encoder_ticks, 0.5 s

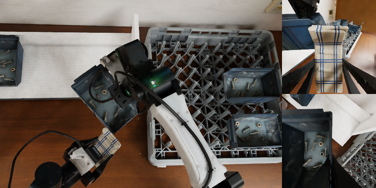R joints 27 117 120 -71 -8 -11, 412 -14 236, 28 29 -91, 64 -77 -5, 3. L joints -30 55 21 13 18 8, 249 36 193, 59 -73 -34, -78 -63 0, 61. Camera 150 9 953, 32 -11 -94, -4 -99 10
2353,3377,3416,1235,1960,1922,3,1705,2677,2287,2198,2253,2138,61

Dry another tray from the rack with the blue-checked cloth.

2352,3377,3420,1235,1949,1929,0,1828,2758,2323,2213,2349,2182,46
